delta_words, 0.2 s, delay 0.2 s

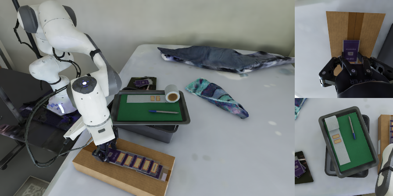R -147 620 394, 8 100 -2, 35 -1 94, 56. Camera 714, 0 64 77, 100 0 0

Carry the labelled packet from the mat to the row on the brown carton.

R up 1 away 1 tipaway 0 open 15
